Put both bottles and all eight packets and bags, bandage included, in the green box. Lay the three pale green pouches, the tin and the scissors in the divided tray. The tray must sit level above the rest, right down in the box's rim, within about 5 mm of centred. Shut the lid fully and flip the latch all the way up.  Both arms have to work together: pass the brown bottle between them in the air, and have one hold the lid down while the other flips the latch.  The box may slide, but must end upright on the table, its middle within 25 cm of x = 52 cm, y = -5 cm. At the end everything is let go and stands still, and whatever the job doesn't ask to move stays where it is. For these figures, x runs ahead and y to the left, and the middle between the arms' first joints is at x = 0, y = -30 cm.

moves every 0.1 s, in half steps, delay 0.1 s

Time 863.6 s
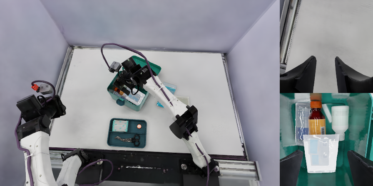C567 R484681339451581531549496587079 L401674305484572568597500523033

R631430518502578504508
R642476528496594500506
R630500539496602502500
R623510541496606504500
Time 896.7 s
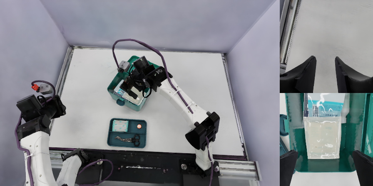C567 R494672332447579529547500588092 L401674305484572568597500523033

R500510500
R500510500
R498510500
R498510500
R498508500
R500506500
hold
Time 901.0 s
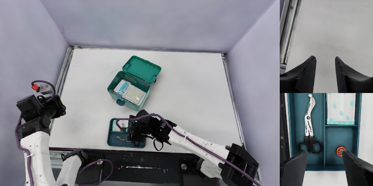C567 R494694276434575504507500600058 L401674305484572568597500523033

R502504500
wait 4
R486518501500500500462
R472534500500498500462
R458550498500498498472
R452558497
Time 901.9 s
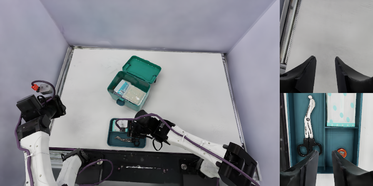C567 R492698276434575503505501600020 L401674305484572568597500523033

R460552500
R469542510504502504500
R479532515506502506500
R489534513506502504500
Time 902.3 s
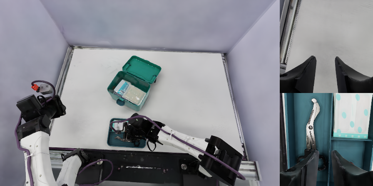C567 R488705274435576500504503600020 L401674305484572568597500523033

R495532510506502502500
R495530510
R495524510
R495522510
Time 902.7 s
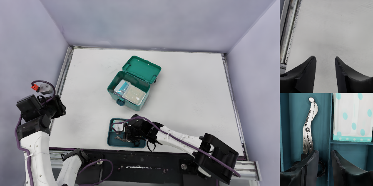C567 R487711275434575501504502600020 L401674305484572568597500523033

R496516508
R496510508
R498506508
R498506508
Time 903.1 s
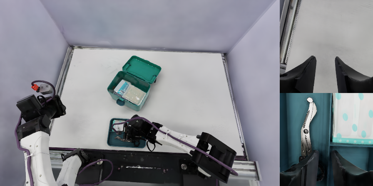C567 R487712275434575501504502600020 L401674305484572568597500523033

R500506506504502498479
R500506506502502498479
R500506506502502498488
R502506502
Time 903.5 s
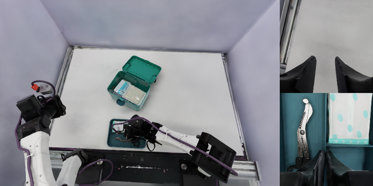C567 R487712276433575503504501600001 L401674305484572568597500523033

R502506500
R502506498
R502506498
R502506498
R502506498
R502506498
R502506498
R502506498
R502506498
R502504498
R502464502
R502424506500502498499
R503368512
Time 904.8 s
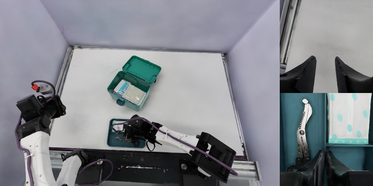C567 R487711276434575503505500600001 L401674305484572568597500523033

R501318518502504500499
R496274526506504508499
R494256528507504512499
R507278550507510510499
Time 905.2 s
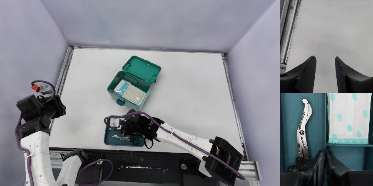C567 R485692278436577503505501600001 L401674305484572568597500523033

R522306571504514504499
R528362611508526504499
R524410643512534503499
R521462663516540503499
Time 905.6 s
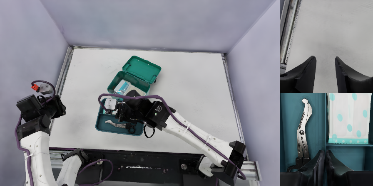C567 R483664291432572512515497599001 L401674305484572568597500523033

R516480675518542505499
R508476680523542511499
R499460686529542518499
R490458671529534520499
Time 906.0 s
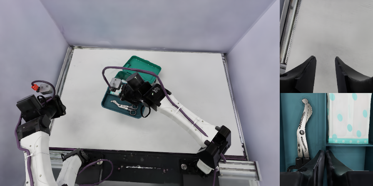C567 R487671315440576527534493594001 L401674305484572568597500523033

R487462655529526520499
R487464623525518521499
R488462599525512519499
R490458567523508519499
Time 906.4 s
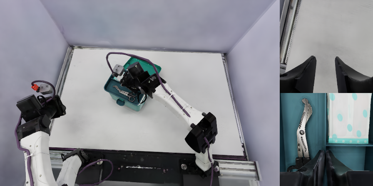C567 R487677335444574537545489589001 L401674305484572568597500523033

R487450547523504519499
R490456531521504517499
R493472522519502515499
R497480516517502513499
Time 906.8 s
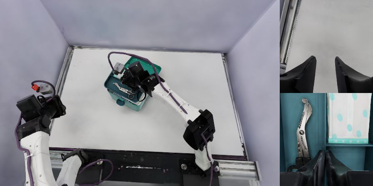C567 R486680339442571541547488587001 L401674305484572568597500523033

R501482514515502511499
R508482498511502509499
R515482485508502508499
R520484471506502504499
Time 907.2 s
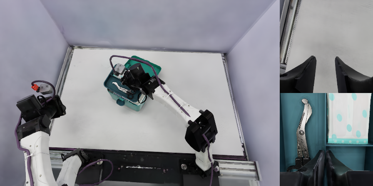C567 R485680340440566544548486587001 L401674305484572568597500523033

R528486460
R530488460498504500499
R526492460492502498499
R520496469488502497499
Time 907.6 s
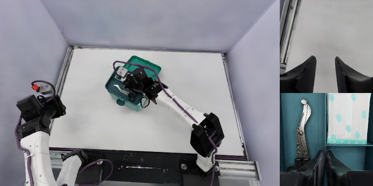C567 R488681336439565545548485586001 L401674305484572568597500523033

R517494475484500497499
R518500471480498495499
R518506469476498493499
R512512473476498495499
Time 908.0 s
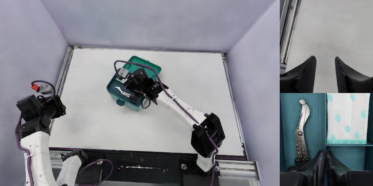C567 R489683334441569543549489586001 L401674305484572568597500523033

R509516477476498497499
R509522479478498499499
R511530479480498499499
R511522479484498499499
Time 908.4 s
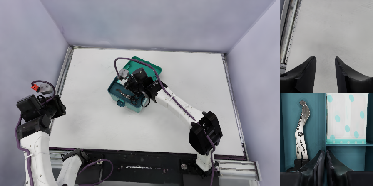C567 R490686333442572537549495587001 L401674305484572568597500523033

R511520479486498497499
R511518479488498497499
R511518481488498497499
R511518479488498495499
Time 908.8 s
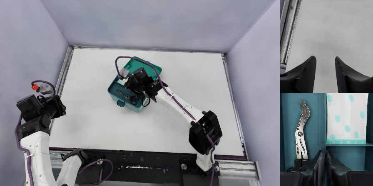C567 R490686333441572536549496587001 L401674305484572568597500523033

R511518479490498495499
R511516481490498495499
R511516481490498495499
R511516481490498495499
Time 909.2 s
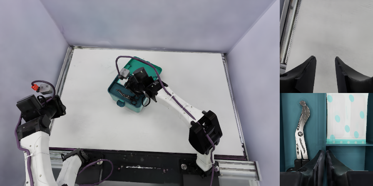C567 R490687333440572536549498587001 L401674305484572568597500523033

R509514483492498494499
R509512487496498494499
R508510492496498496499
R508510492
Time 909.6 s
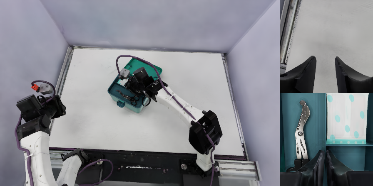C567 R490687332440572534549499587001 L401674305484572568597500523033

R508510492496498496517 L534488500504500496481
R508510492498498496517 L568476498506498494481
R506510492498498496515 L616474495510498491471
R500500506 L646476488511492487484
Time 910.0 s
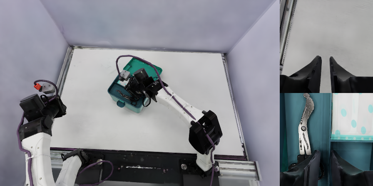C567 R491688329441575530547502588016 L407672306487570570598499520012

R510468505506504500500 L653496481513484483492
R520438501506504502500 L647518478509474479500
R537398508500510508523 L635534478507468480500
R549360517497514516523 L625530487511462481500
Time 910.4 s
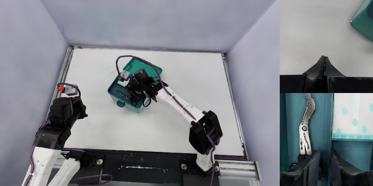C567 R492688328442576529547503588020 L437669304499565576599490510000

R567330546490524531540 L616526493515460483500
R580308573485534545540 L608524502517460485500
R573326582481544561540 L593514509519460485500
R558362575476548571526 L581502515523464485500
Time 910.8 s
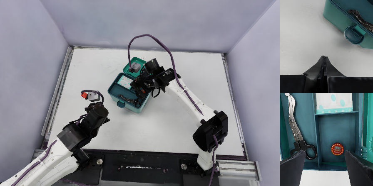C567 R505676332442578524556518581073 L460675301499565576598485514000

R545412559470546574512 L559482519525470483500
R537424556470546578505 L545470523525474483500
R534416570479548581500 L527470520521480487500
R537408582487550583500 L515474517518484493500
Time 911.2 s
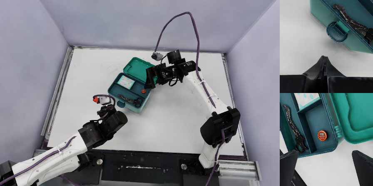C567 R518675337431569521568552552091 L470678301495561579595480522000

R541406590493552583500 L507478514514488495500
R541406592497552580500 L503478512512490497500
R541426592506542572500 L501478512510492497500
R545446594516534561500 L501480512510494499500
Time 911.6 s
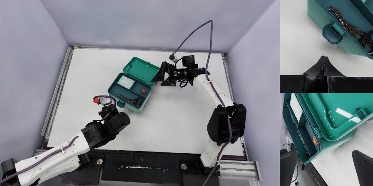C567 R527680344421554528559580513091 L472677301494559580594477525000

R541466588527524547500 L501482510508494502500
R537496580530518536500 L499482510508494502500
R524510567530512526500 L498484508506496502500
R518508561533508520500 L496492504
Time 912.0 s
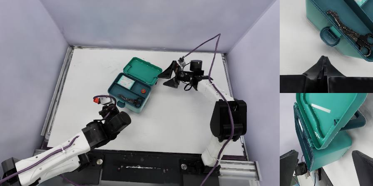C567 R534687350417541538543590497091 L473676302493557582593475526000

R515488557537506516500 L496496500
R515476555539506514500
R517470553539506512500
R517470551537506510500
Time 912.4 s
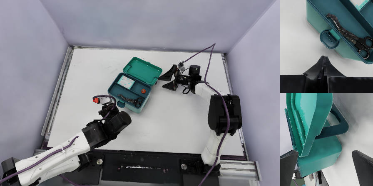C567 R536696352416537540538592494091 L472675303492556583593475526000

R515468547537504510500 L498504498
R513464543535504508500 L498504496
R513460543535504508500 L498504498
R512458541534502506500 L498502498
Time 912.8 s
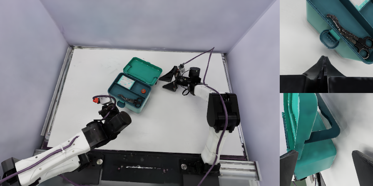C567 R537701354416535541535593494091 L472675303491556583593475526000

R489452553536502506500
R468450562534502504500
R452444571536502504500
R444434579538502502500
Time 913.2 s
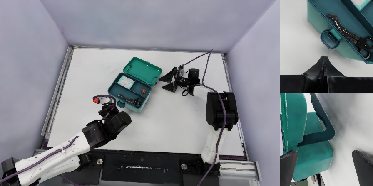C567 R536704355415534541534594492091 L472675303491556582593476526000

R446430577540504502500
R452432573538506502500
R460432568536506502500
R464432566538506502500
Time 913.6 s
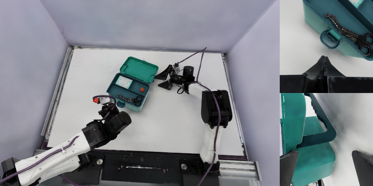C567 R530704358415534541534594493091 L472675303491556582593476526000

R468432564538506502500
R469432560538506502500
R475432556536504502500
R479432553536504502500
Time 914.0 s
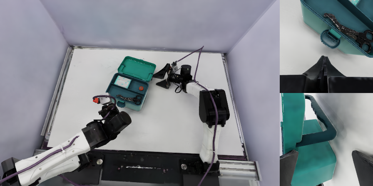C567 R527704361415534541534594493091 L472675303491556582593476526000

R483432551536504502500
R485432549536504504500
R487432547536504504500
R487432547536504504500
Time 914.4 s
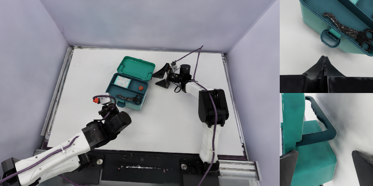C567 R526704361416534541534594493091 L472675303492556582593476526000

R489434545536504504500
R490436539534502504500
R496444530530500504500
R499460520522500503500
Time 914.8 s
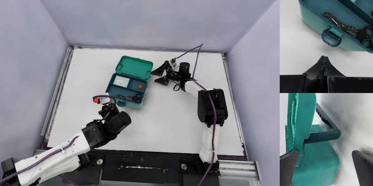C567 R524700366416530545534594500091 L472675303492556582593476526000

R499472512516500503500
R502480506512500501500
R506486504508500500500
R506492500
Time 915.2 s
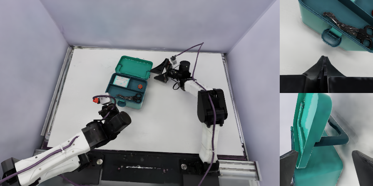C567 R523697367416526547533594506091 L472675303492556582593476526000

R506496498
R506496498
R506496498
R506498498
R504498498
R502498496
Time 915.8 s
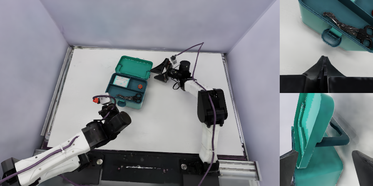C567 R523696367416526547533594508091 L472675303492556582593476526000

R500502496
R500506496
R502508496
R502510496
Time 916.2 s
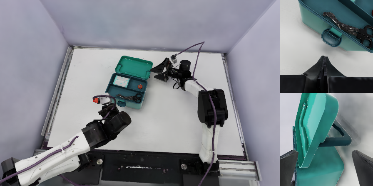C567 R523695367416525547533594509091 L472675303492556582593476526000

R500510496
R500508496
R500508496
R500506496
R500504498
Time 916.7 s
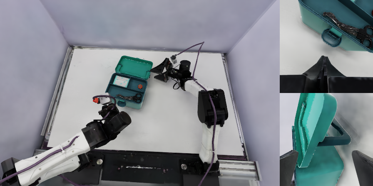C567 R523696367416526547534594508091 L472675303492556582593476526000

hold
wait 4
R495500518500482502500
R490498537500464502500
R481498549500458502500
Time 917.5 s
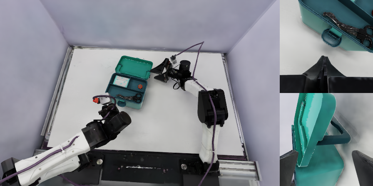C567 R523695368414526544533594509091 L472675303492556582593476526000

R476520541494458500500
R468548508484470497500
R460556494480480497500
R459554486480490497500
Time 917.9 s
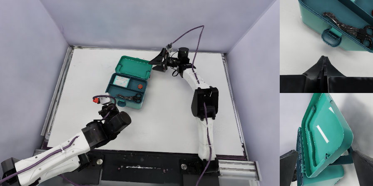C567 R520690378408523532530593520091 L472675303492556582593476526000

R451540491486492499500
R454530497492494500500
R460526502494496500500
R470528506492500500500
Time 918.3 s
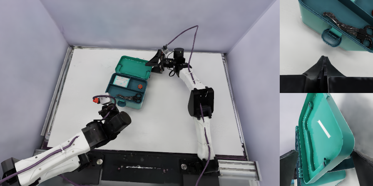C567 R515693377407525527530594518091 L472675303492556582593476526000

R474530507492502500500
R480532505492502498500
R484530505492502498500
R486530507494502498500
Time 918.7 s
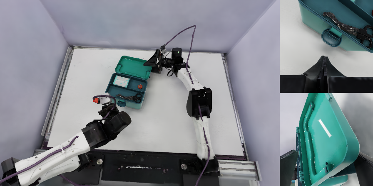C567 R512693377406524526529594518091 L472675303492556582593476526000

R490530507494502498500
R490530505492502498500
R490532505492502498500
R490530503492502498500
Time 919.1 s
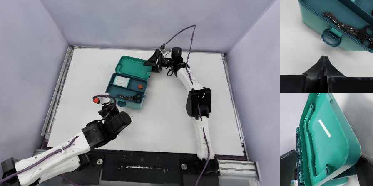C567 R512693377407524526529594518091 L472675303492556582593476526000

R492522500494502498500
R496506500
R500494502
R502490502
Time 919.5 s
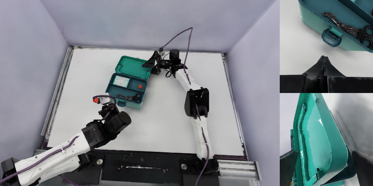C567 R511698377407526526530594513091 L472675303492556582593476526000

R502490502
R502490502
R502490502
R502492502
R502492502
R502492502
R502492502
R502492502
R502492502
R502492502
R502492502
R502492502
R500492500
R500492500
R500488500502500502460
R502482500502500500460
R500484498500500500460
